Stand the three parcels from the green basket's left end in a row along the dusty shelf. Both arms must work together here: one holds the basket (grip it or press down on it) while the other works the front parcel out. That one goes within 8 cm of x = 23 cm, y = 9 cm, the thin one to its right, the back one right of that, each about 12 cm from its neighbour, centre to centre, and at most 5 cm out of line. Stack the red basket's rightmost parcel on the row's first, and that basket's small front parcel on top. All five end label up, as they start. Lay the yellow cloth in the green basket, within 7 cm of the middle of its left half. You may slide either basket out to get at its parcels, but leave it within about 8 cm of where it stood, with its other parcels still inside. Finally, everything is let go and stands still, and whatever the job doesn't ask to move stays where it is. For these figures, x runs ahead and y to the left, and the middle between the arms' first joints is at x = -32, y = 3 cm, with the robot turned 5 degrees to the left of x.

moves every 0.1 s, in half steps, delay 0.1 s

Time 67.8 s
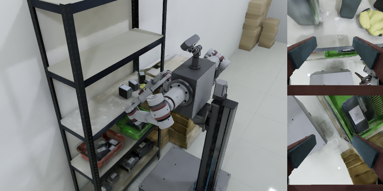C534 R532828679481598498466495594074e617799684 L496781662453579539564499577071e478759578

R493388500493542510500 L507592411494494495500
R483384507499542513500 L497596416493504493500e474556415
R471384514499540513500 L480598421495504494500
R464386518500536510500 L469600426494502495500
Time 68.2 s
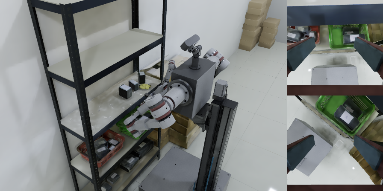C534 R531807679475597500494499600077e604797681 L497797646455582536562499579075e476771565

R453392527499532513500e395448529 L459602429493504493500
R442396536502530516500e407444535 L449600433494504495500e477542376
R431412552504518519500 L435596441495502496500e484534378
R419428556505504524500 L428596448494502495500
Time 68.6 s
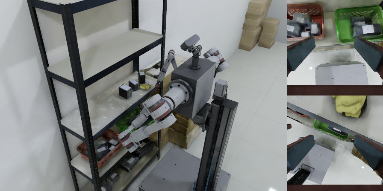C534 R519781686466594508523500597077e581786686 L488821631461585534565499576075e468780539

R427454553504502519500 L412584460498500501500
R435474547504502516500 L400576471506498508500e486504404
R458504528503502508500 L393570481506498508500e491502415
R481528511 L390562488503498508500
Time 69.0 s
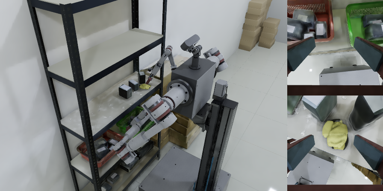C534 R504773696453588511524500597077e576782690 L469839625460584537566499575075e463782518

R492520503 L388564495504498509500
R500506500 L393568498506498508500
Re504498512 L419574504
Re504498512 L443578506e518514502
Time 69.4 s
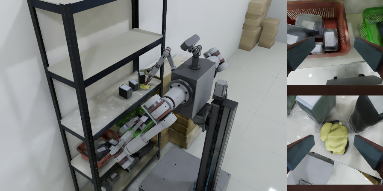C534 R502776697453588511525500597077e578783689 L449851625456580540565499576075e460780509

L466562507e523518505
L489546505
L495522504
L498504501
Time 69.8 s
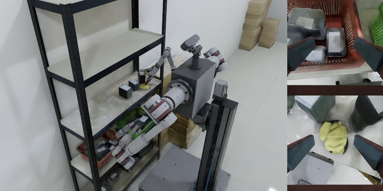C534 R503776697454588512525500597077e578783690 L439865626454580539565500576075e463782509

hold
hold
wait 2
R491516501 L495516506
R484530502500496500500 L489534513
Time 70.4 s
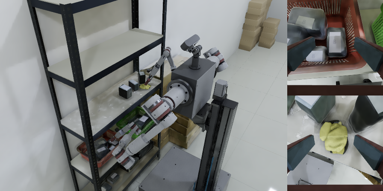C534 R502776697453588512525500597077e579784690 L439866626454580539565500576075e463782510

R484536502 L489540515
R484538502 L488542518500500503500
R487536499 L487538517
R490532503 L489534513
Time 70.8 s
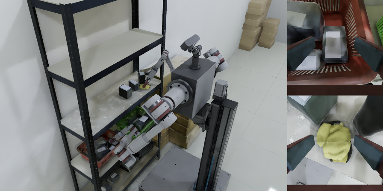C534 R498784698453587511523500597077e582786689 L437874630454580539565500576075e465783514

R492524503 L490528510
R496520501 L491526509
R497516500 L494518505
R500512500 L495510504e511506502
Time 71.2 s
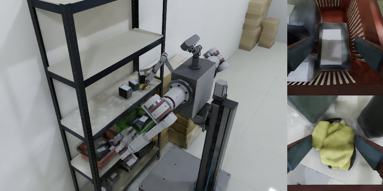C534 R496788698453587511523500597077e585788688 L435881631454580539565501576075e467784518

R500506500500498500460 L497506502500502500460e509506499
R502504499500498500460 L500502500500500500460
R501502502502498499460 L500500500500500500460
R503500500500500497460 L500500500500500500460
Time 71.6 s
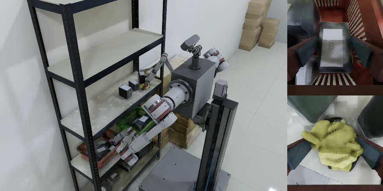C534 R496789698452587511523500597075e586789688 L434881632454580539565501576063e468785518

R502502499499500498460 L500500500500500500460
L500500500500500500460
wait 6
R505478496 L500474500503500500490
R510454493 L500448500505500504490
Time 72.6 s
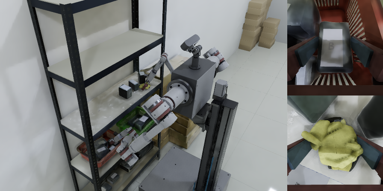C534 R497789698454588511522500597075e585788688 L435881632454579539565500576063e468785518

R514438482 L500422500507500507490
R519428474501498502490 L501404502509500509490
R533450437502482496490 L516402491507498507490e505504462
R550478402500468490490 L530404481505496504490e515510462
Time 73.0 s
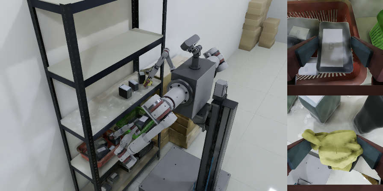C534 R502777693455589510520499598075e577783689 L436863632449575543565500576063e466784512

R555494391499466488490 L564420462498492494490
R554502390499466488490 L590436447493488487490
R550528395500464490490 L599440446492486486490
R546554403502462489490e533530474 L602440446491486484490e555532508
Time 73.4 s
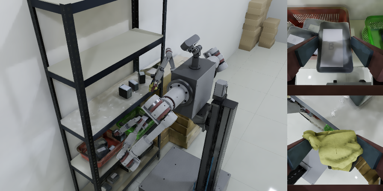C534 R514776670462592498494499600075e574783683 L449846622449578537559500581063e471787508

R535586428500476490490e571548486 L600428460491486484490e562534532
R525610455499490496490 L599422473491484484490
R517624476500492497490 L591408493493502487490
R507628490500492497490 L587400509496518491490
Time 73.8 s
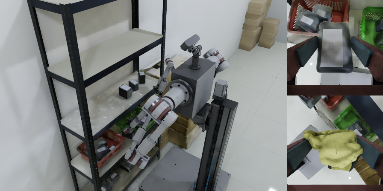C534 R519795655466594492477500597075e589792678 L470830613455586525551501586063e481792516

R496628501500494497490 L574396518498520494490e542508578
R485626506500494497490 L570392529498522494490e550504597
R471616514501506502490 L566392537497520492490
R454606518501522509490 L560388546498520494490
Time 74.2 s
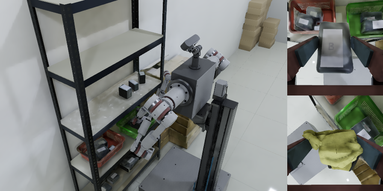C534 R515822656466594491474499597075e610799678 L486808616464589527563502578063e489792534

R439594522502536516490 L555384549498520494490
R431584525500546520490 L549384551498520494490e534446633
R421576527501550522490 L534382557498522494490e523432629
R411570527501550522490 L520380562497522492490
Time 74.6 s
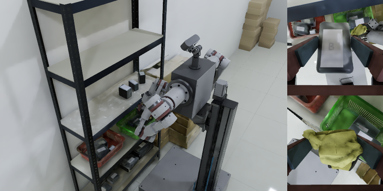C534 R500841663452588506505496600075e619802670 L497784626472592529574501567063e493782561

R413568526500546520490 L487388568509504506490
R419568524501542519490 L464394573520488518490
R440566516500528510490 L438412572522484521490e431426537
R459564508497514502490 L415424571524480522490
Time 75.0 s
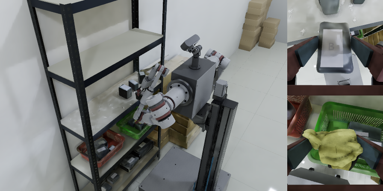C534 R482856669445580524538499592075e614801658 L493761641468587537575500566063e490766579

R474566509498506497490 L411442564520480520490
R483568507498502494490 L418454561517484517490
R490566507498500494490 L430474553509490509490e439454497
R492558506498500494490e473494524 L439492546e439454494
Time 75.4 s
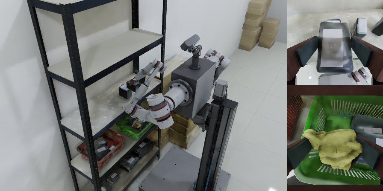C534 R477871671447581526543499590075e607800657 L476749655453577543566499575063e478756581

R494546505e481496521 L440502543497498500490
R496536505 L443510544
R498534501 L451514538498500497490
R500532500 L459516529496500498490e464472491
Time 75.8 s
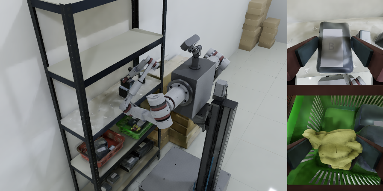C534 R476881672449582525543499590075e603799660 L464751665452577542565499576063e469750580

R501518502 L476520518495498496490e466474490
L486520505495498496490
L496512501
hold
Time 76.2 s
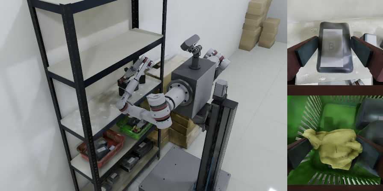C534 R476884672449582525543499590075e603799660 L459754668454580539565500576063e464746578

hold
hold
R500500500500500500514 L500500500500500500516
L500500500500500500516
L500500500500500500514
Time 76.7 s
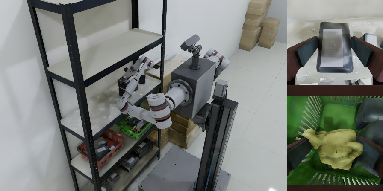C534 R476884672449582525543499590076e603799660 L459754668454580539565500576068e464746578

L500500500500500500505
hold
hold
hold
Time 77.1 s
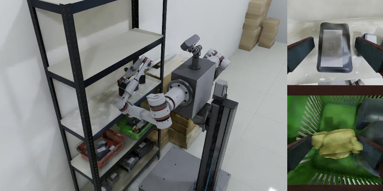C534 R476884672449582525543499590077e603799660 L459754668454580539565500576077e464746578

R500498500
R500496500
R506476495 L512484489
R513456491 L525468480e484470504
R518446487 L549468462e488474504
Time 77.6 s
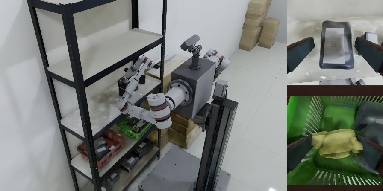C534 R476880671449582525543499590077e604800660 L461753666454580539565500576077e464746579

R522440486 L565470443
R539438492498496501500e542510514 L565506429495510494500
R554436496498494501500e555512522 L560538420489518488500
R579442510500490497500 L538568419483522483493
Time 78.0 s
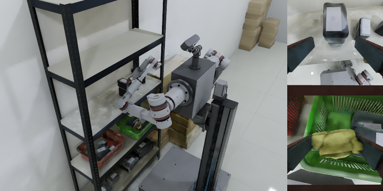C534 R483866669448582524542500591077e613801661 L474751653458582539568500573077e464747578

R599448515500484497500 L520586422478528479493e475556434
R608452521500484500500 L508594423480522482490e474560423
R608452521499486498500 L502594424485514486494
R608454521500486497500 L505600425490506490492
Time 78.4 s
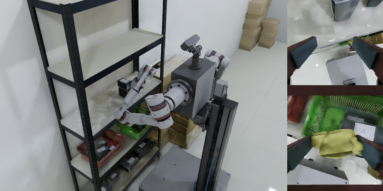C534 R504855671447583517531500595077e632802669 L478769636476592532580500560068e462759565

R605452523502486499500 L502602427495500496495
R590462519500488497500 L500602428495500496493
R576468517499488498500 L500604428495500496495e532576398
R553476511500492500500 L492606434493498497492e539572393
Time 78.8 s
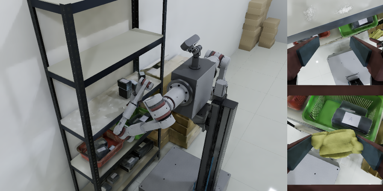C534 R524845674447584511521500598077e650799678 L479790621480594529581499559060e462774544

R534488510e532490507 L487608438492498496494
R518496504 L472608444498494501492
R506498501 L463606448504488505494e540540370
L453606452505484506492e553536375
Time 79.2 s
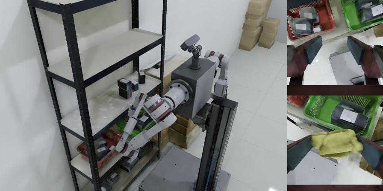C534 R531843676447584510519500598077e657797680 L474813610479594527579500561050e468785520

L448608459507482507495
L439606463509482509492
L435602465507482510495
Re499502486 L436602469507482510492e550510432
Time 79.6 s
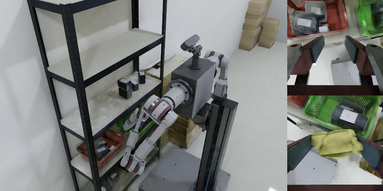C534 R530843676447584510519500598077e657797680 L461834604470590532570499571041e477789496

Re499502486 L440602479509484509495e554514449
L457598484504490505500
L467588495
L478562501
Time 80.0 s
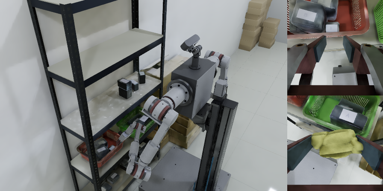C534 R531843676447584510519500598077e658797679 L451856601462587533564499577035e484790487

L487544502
L495522504e512506506
L498504501e510506503
hold
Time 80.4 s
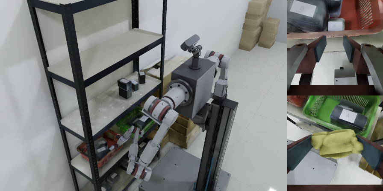C534 R531843676447584510519500598077e658797679 L447864600461587531564500577035e485791487

hold
hold
R475506496500502500500
R451512491501506502500
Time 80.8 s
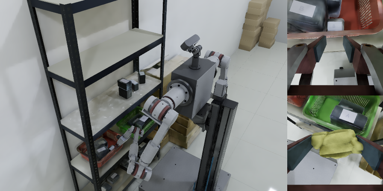C534 R530843676447584510519500598077e656798678 L447864600462587531563500577035e485791487

R431514486501512504500
R417518481501514504500
R413520479501514504500
R413518479501514504500
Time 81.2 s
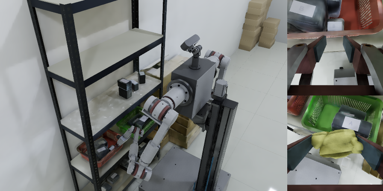C534 R515847674446583516528499596077e643801670 L447864600462587531563500577035e485791487

R412520480501514504500
R412522480501512504500
R416528486501512504500
R416530489501514504500
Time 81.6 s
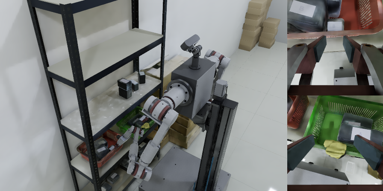C534 R496852671446581523538499593077e626803661 L447864600462587531564500577035e485791487

R426538496502516503500
R432542502500514503500
R445552505500512503500
R454558508501512502500
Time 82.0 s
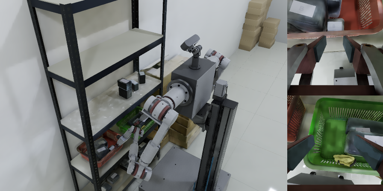C534 R481861671446579530548500588077e612801656 L447864600462587531564500577035e485791487

R472562505499506496500
R485560503497500492500
R495554504495500494500e475494523
R498546501e482496523
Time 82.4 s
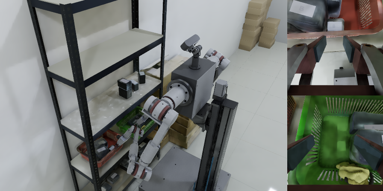C534 R476874672450581531552499586077e603799656 L447864600462587531564500577035e485791487

R500540503
R500534503
R501518502499500498462
R503504500499500498462
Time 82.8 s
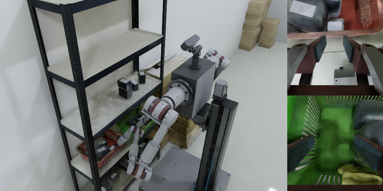C534 R475882672451582530552499586072e601799658 L447864600462587531563500577035e485791487

R500500500500500500472
R500500500500500500491
hold
hold
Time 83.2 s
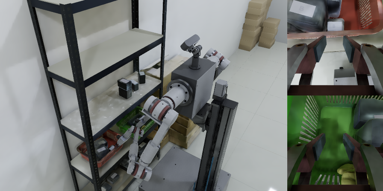C534 R475883672451582530552499586038e601799658 L447864600462587531563500577035e485791487

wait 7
R513482493
R524462485
R529450482
R536444484
R537442493495502494516
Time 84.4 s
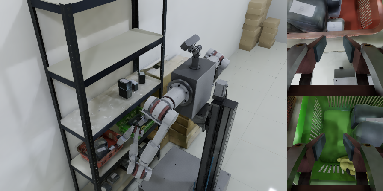C534 R480873669451582530551499586038e606800657 L447864600462587531563500577035e485791487

R538444502491504484516e495500513
R529452506491504484519e485498521
R519460509493504490510
R507478507498502497506
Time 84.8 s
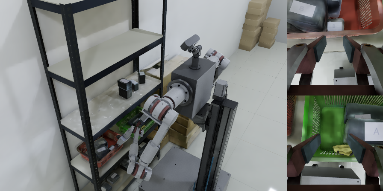C534 R488863669460588526554499584059e607800658 L447864600462587531563500577035e485791487

R501494502
hold
hold
R514512502495500494516
